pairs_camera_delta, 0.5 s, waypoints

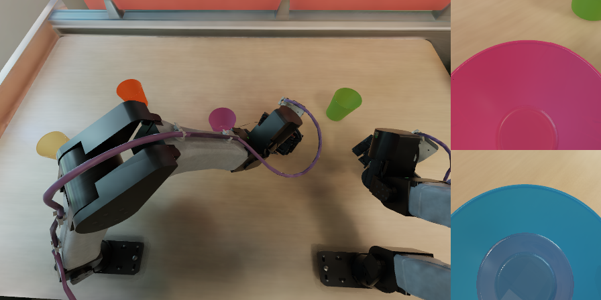R 438 24 529, 68 -19 71, 57 75 -35, 93. L 172 -67 580, 53 -35 77, 77 57 -28, 68. Camera 549, -2 -41 -91

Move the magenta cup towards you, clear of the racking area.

R: position x=+0 y=-1 z=+0 rotation rx=+0.3 ry=+0.3 rz=+0.2 grip=-3 | L: position x=+1 y=+0 z=-1 rotation rx=-0.2 ry=-0.5 rz=+0.1 grip=-1
